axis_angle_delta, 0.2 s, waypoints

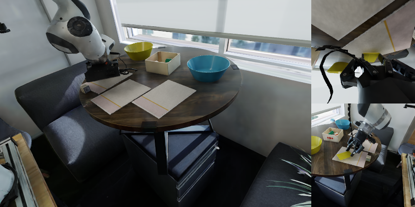R 557 155 31, 35 54 -77, -84 55 0, 59. Camera 232 -584 382, 51 62 -60, 71 -69 -11

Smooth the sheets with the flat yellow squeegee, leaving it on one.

position: 0.0 -0.1 -1.4; rotation: -0.62 0.78 0.02 0.6; gripper: 1.9
